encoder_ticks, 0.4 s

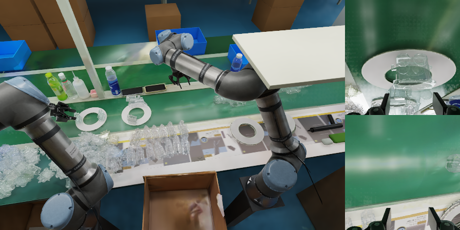R joints -52 -129 -53 -111 83 37, 610 -161 205, -24 -34 -91, 9 -94 33, 52. L joints -50 -120 -97 -82 50 -49, 589 527 78, 13 -73 -67, 98 18 0, 60. Camera -221 47 960, 63 -10 -77, -16 -99 0
1459,575,1447,780,2996,2466,52,1481,677,946,1113,2616,1488,60

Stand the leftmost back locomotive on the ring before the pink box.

1459,575,1447,780,2996,2466,52,1481,715,971,1051,2616,1488,60
